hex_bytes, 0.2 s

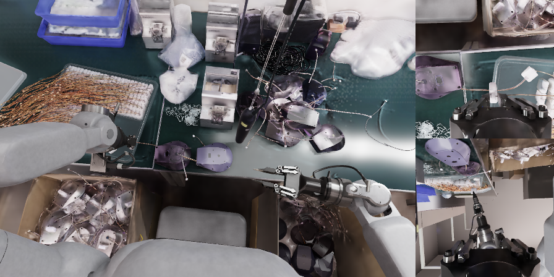R 139 681 137, -97 5 22, -22 -3 -97, 29. L -265 788 269, -3 97 24, -99 -5 10, 14. Camera 890, 0 94 34, 100 0 0

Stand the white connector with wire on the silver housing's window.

800800800800800800A907F569A7FE7F08147B3E34
